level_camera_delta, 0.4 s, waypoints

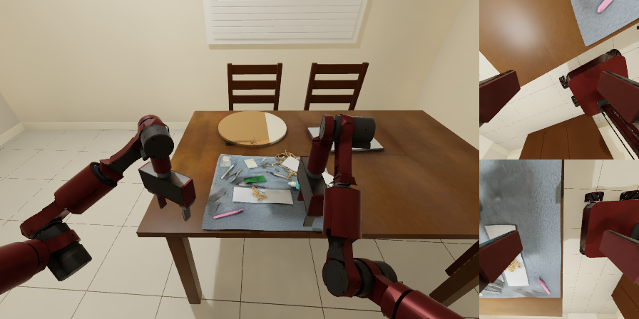R 193 550 456, -1 100 1, -3 1 -100, 92. L -205 551 460, 1 100 -1, 87 -1 -50, 92. Base. Camera 662, -1 61 79, 100 1 0

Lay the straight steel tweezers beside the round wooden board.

R500500500500500500501 L501500500500500500500 B520497500
